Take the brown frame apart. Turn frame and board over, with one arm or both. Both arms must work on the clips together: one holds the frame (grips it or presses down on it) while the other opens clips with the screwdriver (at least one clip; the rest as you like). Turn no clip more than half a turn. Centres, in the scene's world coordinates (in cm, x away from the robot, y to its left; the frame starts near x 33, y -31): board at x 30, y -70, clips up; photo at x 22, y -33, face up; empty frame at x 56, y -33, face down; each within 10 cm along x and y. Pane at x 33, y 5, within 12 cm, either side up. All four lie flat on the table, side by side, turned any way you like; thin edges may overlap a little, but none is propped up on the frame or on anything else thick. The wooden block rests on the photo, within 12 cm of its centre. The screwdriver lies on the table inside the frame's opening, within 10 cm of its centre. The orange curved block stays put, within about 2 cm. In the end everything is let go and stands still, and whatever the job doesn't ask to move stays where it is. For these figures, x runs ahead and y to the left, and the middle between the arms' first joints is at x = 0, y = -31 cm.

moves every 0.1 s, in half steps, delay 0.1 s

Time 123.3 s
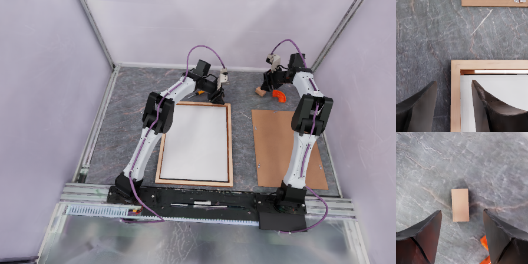C561 R586709438452567557577502564052 L534711415587548494495497400042

R502496500
R502496500
R502496500 L500496502
R502496500 L500494502
R502496500 L500494502
R502496500 L500494502
R502496500 L500494502
R502496500 L500494504
R502496500 L502494502
R502496500 L502494504
R502496500 L502494504
R496508500500496500500 L500508506
R490522501500494500500 L500524506504500498500
R488536501500492500500 L500534506
R484548501500490500500 L500542502
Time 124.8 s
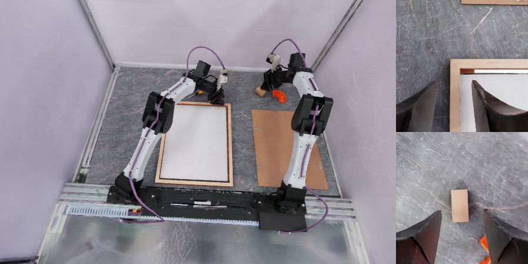C561 R586709438451566557577501564052 L533713415587549494495497400042

R486550501498492500500 L502528504
R486560499496492500500 L502526504
R486570495494494500500 L502528504
R486574493492494502500 L500536500
R485568491492494502500 L500534500
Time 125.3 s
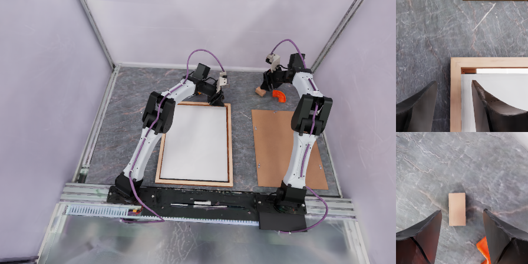C561 R586710440450565558575499566052 L534715415588548495495499400042

R485572489492496502500 L500538498
R485574487490496501500 L500538498
R487578485490496501500 L498544498
R487576487490496501500 L498548498
R487572487490496501500 L498546496
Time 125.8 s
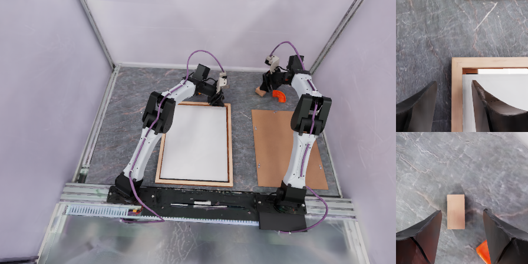C561 R586712440450564558575499566052 L534716415588547495495500400042

R487570485490496501500 L498544496
R487566485490496501500 L498546496494500504500
R487562483490496501500 L498544496494500504500
R487560485490496501500 L498544496494500504500
R487560483490496501500 L498544496494500504500
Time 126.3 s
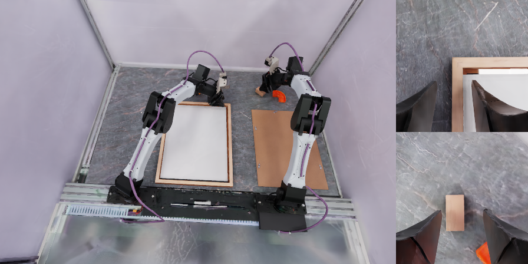C561 R586714441450564558575498566052 L534717415588547496495501400042

R487554485490496501500 L498540496
R489538489492498500500 L498526498
R494514496 L500508500
R498496500500500500460 L498506502500500502460
R502490502502500500460 L498508502500500502460
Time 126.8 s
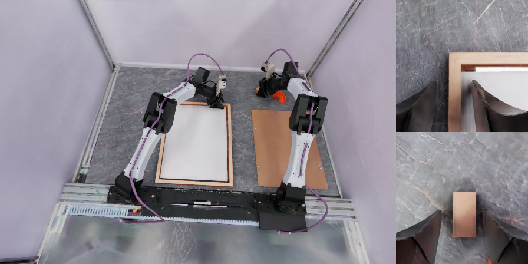C561 R584722438449567554574502567047 L534721415588548494494498400036

R502490502502500500460 L498508502500500502472
R504490502500500500476 L498508502500500502487
R504492502500500500476 L498508500500500502487
R502492502500500500476 L498506500500500502487
R502490502 L498506500
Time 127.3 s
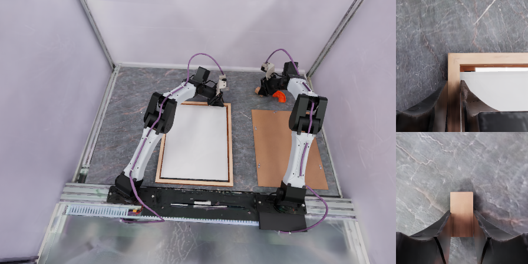C561 R584722438449567554574502568025 L534721415588547494494498400014

R502492502 L498506500
R504490502 L498506500
R504492502 L498506498
R502494502 L498506498
R502496502 L498506498
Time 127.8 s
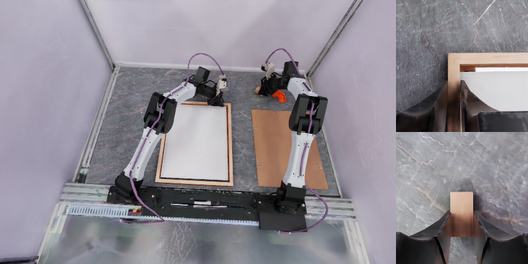C561 R584722438449567554574502568025 L534721415588548494494498400014

R502496502 L496506500
R502496502 L496506498
L498506500
L498506498
L498506498
R502490500 L500490500502498502490
R502482500 L500476502506498502490
R500472500 L500452500512498501490
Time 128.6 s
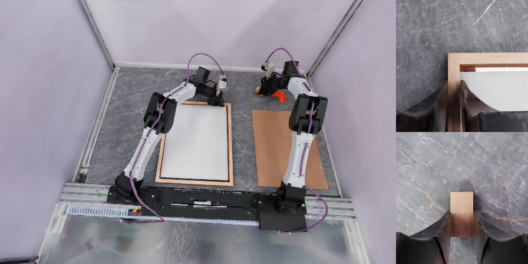C561 R584721438448567554574502568025 L534721415588548494494498400014

R500464500 L498428498518498499490
R500460500 L485406513522492499490
R500456498 L470386528526484498490
R498452498 L457378551528476496490
R494450496502498500490 L448368569530470494490
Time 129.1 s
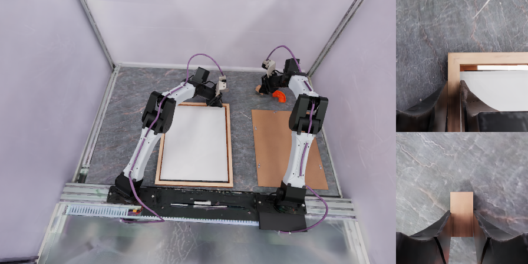C561 R584718438448567553574503568025 L531721414586552497497500400014

R494454496 L462368570531476490490
R496456498 L480370563531482486490
R494458498506498500490 L489370557531484484490
R486454495506494500490 L478364561533478486490
R486454497508494500490 L481364559533480484490
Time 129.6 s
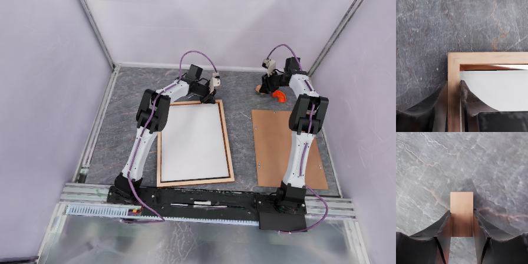C561 R584717438448568552573505568025 L522720419583556508508502400014

R488454497508496500490 L491362553533484484490
R488454499508496500490 L501364550531490484490
R480452493506494500490 L483360559533482484490
R482458493506494500490 L487362555533484484490
R482460493506494500490 L489364553531486484490
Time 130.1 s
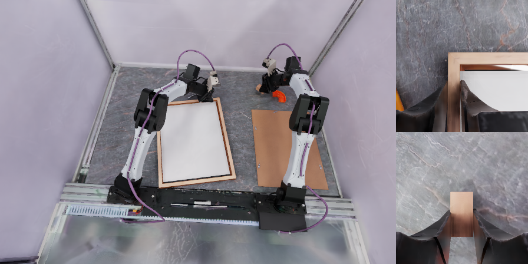C561 R583715437447568552572504569025 L519718422582556513513503401014

R482462495506494500490 L497362548531490484490
R478462493504494500490 L493362551533488484490
R480464493504494500490 L499362546533490484490
R480464493504496500490 L501364544533490484490
R471462492506492500490 L475362556533482484490
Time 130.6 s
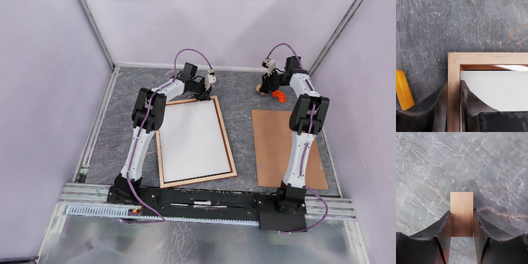C561 R583715437447568551572504570025 L516718424580557517518504402014

R471462492506492500490 L479366553533482484490
R473462492506492500490 L483366551533484484490
R477468491504494500490 L497366548533490482490
R471472486504492500490 L479366555533482484490
R473474484502492500490 L483366551533484484490
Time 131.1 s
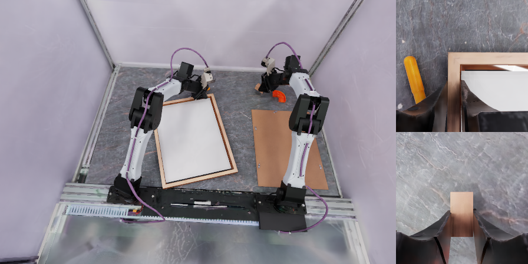C561 R581713437446567551570503571025 L512717426579557522523505403014

R475474485502492500490 L487366551533486484490
R477474489502494500490 L497362546533490484490
R477474487502494500490 L493364549533488484490
R477474487502494500490 L495364546533488484490
R477474489502494502490 L497364544533490484490
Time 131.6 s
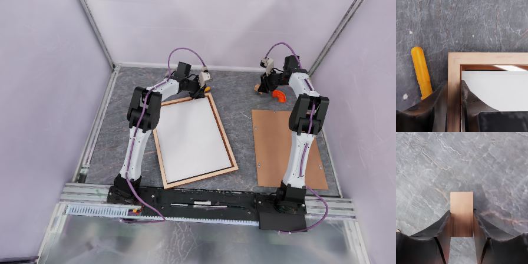C561 R580713436445567549569503573025 L509717428578558525527505404014

R479474489502494502490 L501364542533492484490
R471474484502492502490 L477364549533482484490
R473474484504492500490 L479366547533482484490
R473474486504492500490 L481364547533484484490
R477474487504494500490 L495362546533488484490
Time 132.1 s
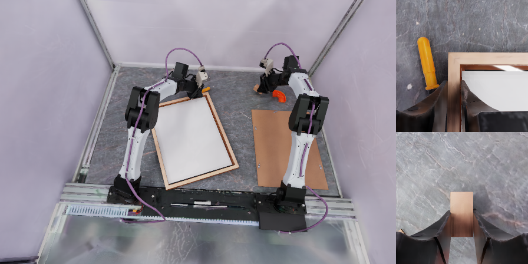C561 R579713435444567548567503574025 L505717429576558529532505405014

R471474486504490500490 L477366551533482486490
R473476486502492500490 L481366547533484486490
R469476484502490500490 L469366550533480486490
R471476484502492502490 L479366549533484486490
R465476478502490502490 L459368549533474486490
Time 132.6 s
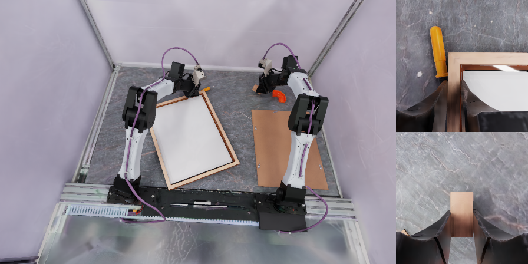C561 R577713434442567547565503576025 L500717431574558535538506408014

R458476472502486502490 L439370550533466486490
R463476476502488500490 L449370547533470486490
R467476484502490500490 L467366552535476486490
R475478485502492500490 L489366551535484486490
R481480485500494500490 L497370542535488488490
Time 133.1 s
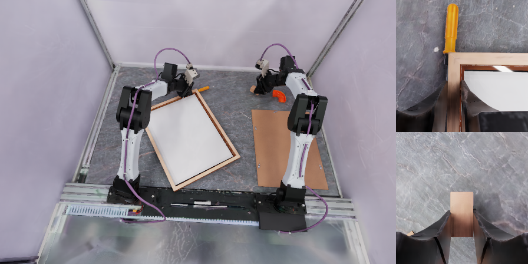C561 R574712433440567545562503579025 L491717432569559543549507413015

R471478480502490502490 L470370536535476488490
R458478472502486502490 L444370531535464490490
R460480474502486502490 L450368533535466488490
R469482482502490502490 L465368544535474488490
R471488480500488500490 L456370541537468490490
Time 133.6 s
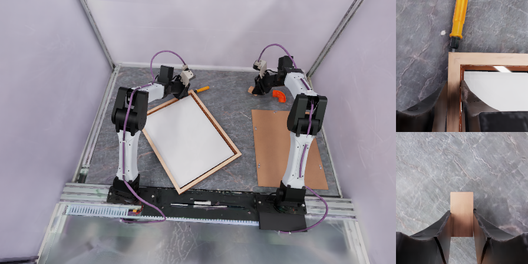C561 R570711430438566542558502582025 L485716431563560550557508418015

R466492474500486500490 L441376524535462490490
R458492468498482500490 L424376505536452492490
R460490472498486502490 L441370518538460492490
R460488470500484502490 L437370518540456492490
R470488476500488502490 L458376531538466492490
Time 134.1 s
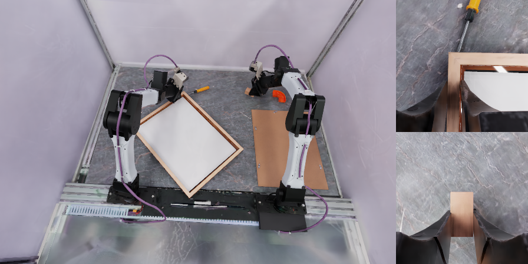C561 R566711428435566537552502585025 L475715426553561560569510428015

R468488472500486500490 L450382507536460492490
R462488472500484500490 L448378495538454494490
R466490472500486500490 L454382497538458492490
R442490473498490502490 L462380494538460494490
R422492477 L468384496538460494490
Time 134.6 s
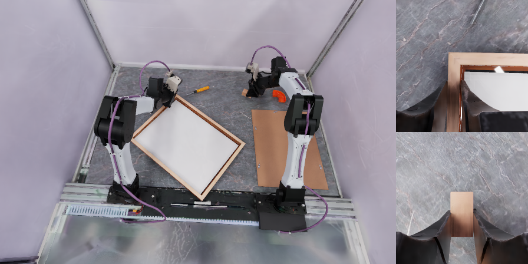C561 R561711425433566533546502589025 L467713418539561569580514442015

R407490480 L471390484536458492490
R397488488 L476390471536456492490
R399488494 L478394465536456492490
R412490499504508498490 L478400461534456492490
R418492501504510498490 L475404457534456492490
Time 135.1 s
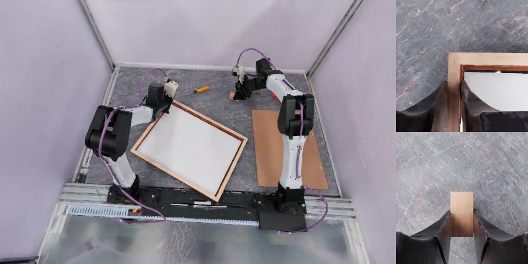C561 R543711421430566527540505592025 L462710408524560576588520457015

R418492503504510496490 L475408457531458490490
R418490503504512496490 L473414456531458490490
R416490503504512496490 L470420460529456488490
R414492505506512498490 L468424464529454488490
R416494507506512498490 L466428468527454488490
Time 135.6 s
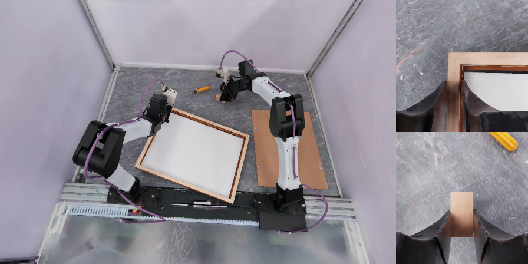C561 R525711419430566527540504592025 L458706394508558581593525473016

R426514510506512498490 L473432486527462486490
R437536514504512498490 L478434501527470486490
R463554518504512498490 L485438513525476486490
R485572519502512498490 L489438517525480484490
R501578518500510496490 L493438516525484486490
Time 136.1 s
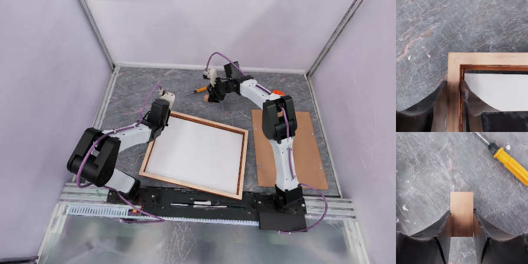C561 R512711418430565529540502592025 L455705390498556583595527484016

R507578512498510496490 L495438518525486486490
R507564510498510494490 L497440518525488486490
R506552508498510494490 L501450518521490487490
R506544508498508496520 L505464516515494489490
R506542506498508496520 L509482510510498491490
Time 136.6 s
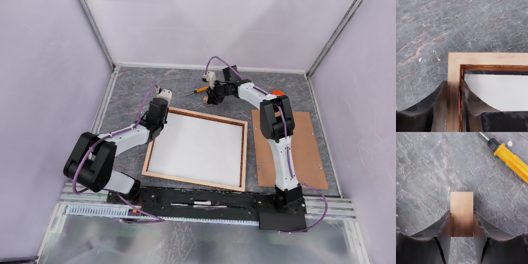C561 R511717419430565530541501591025 L454699391493550587596525493016

R506542504498508496519 L510494505504502494490
R508544502496508494500 L510498503
R508542502496506494500 L508502502
R506530500496504496500 L506504500
R502514500 L506504500
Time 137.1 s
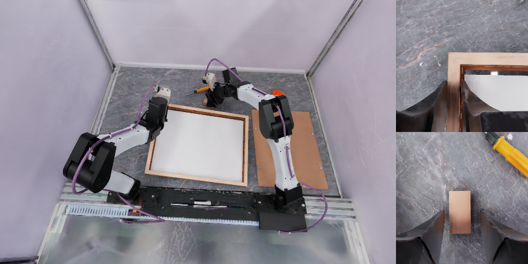C561 R512721419432566532543502590044 L454697392493546588597523496016

R506474500 L506504498
R508446500 L506504500
R512432497 L506504498
R512432497 L504504498
R512418499 L502504498
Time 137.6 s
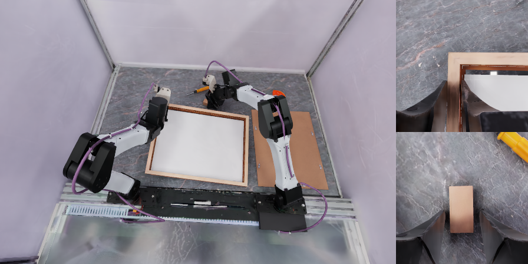C561 R513723418433568530544504590044 L454697392494546588597522495015

R512408501506500502500 L502504498
R510402505508500504500
R510400507510500503500
R509402510510500503500
R509404512510498503500
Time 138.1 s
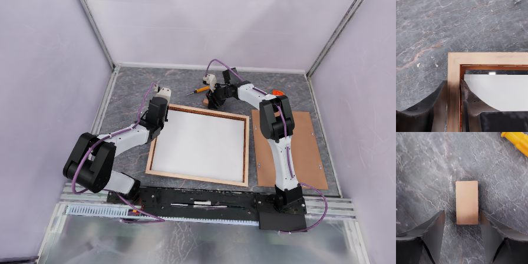C561 R514720416434569529544505590044 L455697392495547588597522494015

R511406511510500503500
R511404511510500505500
R513410509510500505500
R511416511512500505500
R511420511512498505500
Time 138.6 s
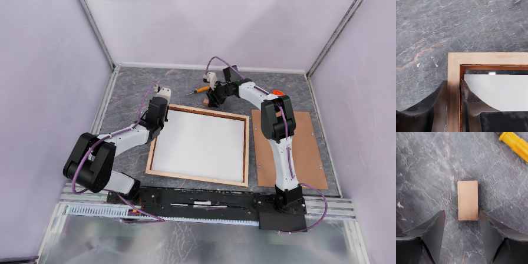C561 R514717416434569529544505590044 L455697392495547588597522494015

R509424512510498503500
R509428512510498503500
R509428512510498503500
R507432512510498505500
R504448508510498503500
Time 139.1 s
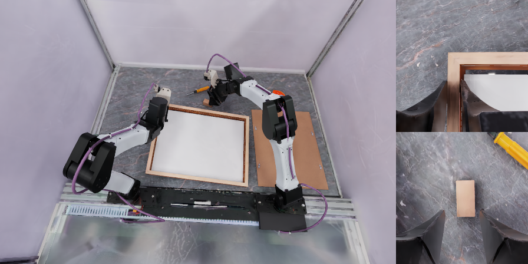C561 R515711417434568531545503589044 L455698392495547588597522494015

R500474502504498504500
R496502496
R494520494
R496522494
R496520498
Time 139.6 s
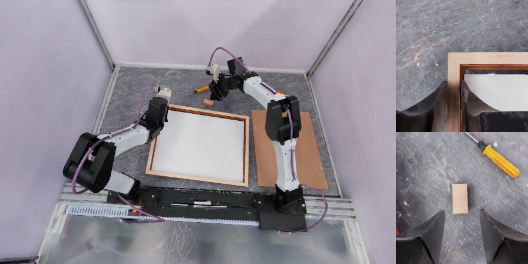C561 R515705418432566533544501590044 L455698392495547588597522494015

R498520498
R498520500
R498520500
R500518500
R500514500
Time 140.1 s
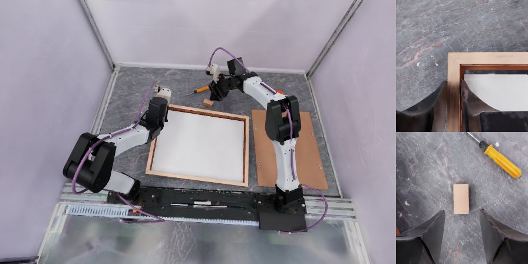C561 R515706418432566532544502590044 L455698392495547588597522494015

R500506502
hold
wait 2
R500468502 L501496514
R500438502 L502494526500500502490
R500412500 L504490538
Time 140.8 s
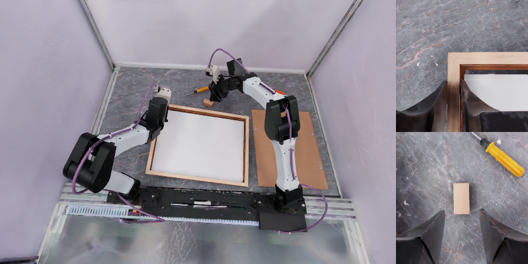C561 R515705418432566532544502590044 L455698392495547588597522494015

R502428494 L508490536
R507444480490510501500 L505486558
R510456469482518503500 L503484580
R510452467482524505500 L503482590504496502490
R510450469485530509500 L504480598506494500490
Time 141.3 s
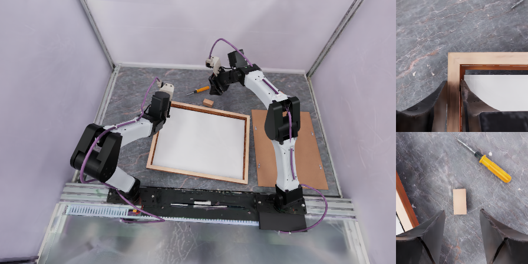C561 R515696419432566533546504588044 L457699399496550587597523491015

R512448469487536511500 L504478598508496500490
R512456471489536511500 L504478594508496500490
R509464477491538513500 L502480598506496500490
R505468482491540513500 L502482600506496500490
R503472484491538513500 L504482594506496500490
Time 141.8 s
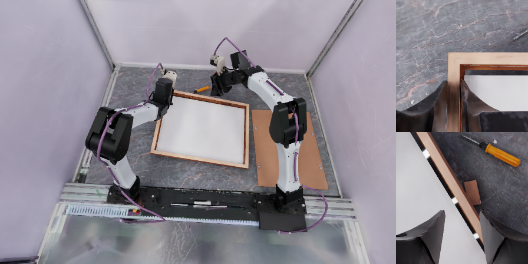C561 R516693414434566536560517578044 L459698415495549587597523492015

R501468484493540512500 L502484596506496500490
R499464484495540514500 L500486594504494502490
R499466480495538512500 L501486590
R499462482495538514500 L500488594504494502490
R499464482495540514500 L496488594502494502490
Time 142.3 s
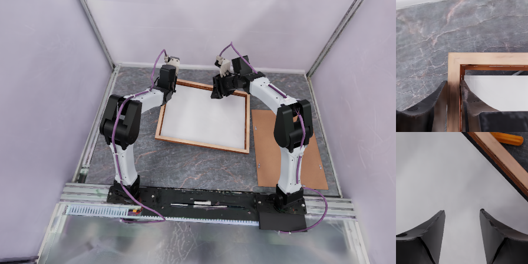C561 R518694411438566543573528562044 L462697433495548587597522493015

R499468482495538512500 L495490588
R501470480493540512500 L493492591
R499468482493542514500 L493494591
R501470482495538512500 L495496582
R503470480493542514505 L493504581502496498490
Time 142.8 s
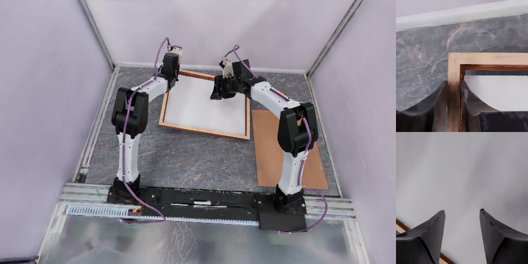C561 R518693407444566549582538543044 L464696449494548588597523495015

R503470478491546517505 L489514577500496496490
R504474474487552519500 L489522581500496492490
R506474472487554519500 L487528583501496490490
R506474474487556519500 L481544559501496486490
R508474473487558519500 L478556537501496482490
